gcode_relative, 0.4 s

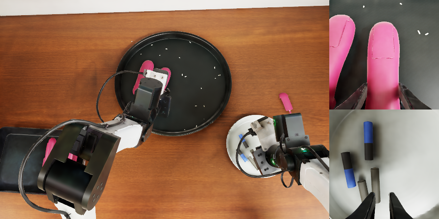R 246 -203 47, 29 12 -95, 41 -91 1, 15. L 439 84 38, 71 -18 -68, -24 -97 0, 31. Camera 29 37 925, 37 3 -93, 0 -100 -3

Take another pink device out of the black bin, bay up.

T1 G91 G1 X0.0 Y0.0 Z0.0 A0.0 B0.0 C0.0 S16.1
T2 G91 G1 X0.0 Y0.0 Z-12.8 A-0.2 B0.2 C-0.1 S17.5
